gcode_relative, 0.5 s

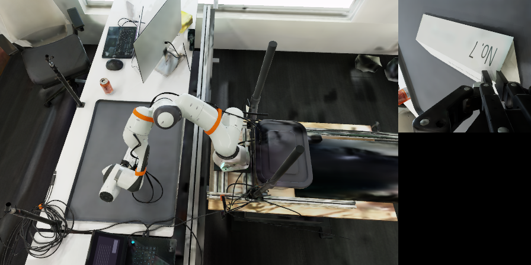R -575 -88 41, -2 73 -68, -14 -67 -72, 13. Camera -101 -597 1481, -4 46 -89, 100 7 0

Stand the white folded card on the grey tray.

G91 G1 X-0.2 Y-0.2 Z-0.2 A0.0 B0.0 C0.1 S0.0
